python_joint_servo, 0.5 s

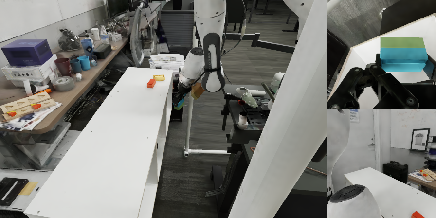R joints -3 52 -21 -136 -17 204 30, 446 -206 -100, 22 -21 -95, 47 88 -8, 64. Camera 417 652 497, 11 -79 -60, -99 -14 0
arm.servo_j([-0.046, 0.913, -0.363, -2.381, -0.290, 3.565, 0.524])
arm.gripper.move(0.064)

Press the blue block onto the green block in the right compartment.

arm.servo_j([-0.219, 1.181, -0.265, -2.086, -0.289, 3.599, 0.577])
arm.gripper.move(0.024)
